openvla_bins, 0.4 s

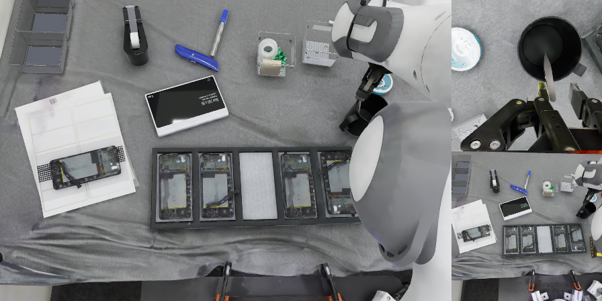R 323 -138 875, 0 41 91, -57 75 -34, 31. Camera 899, 7 -35 -93

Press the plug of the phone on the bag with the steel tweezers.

128 129 130 128 129 127 94
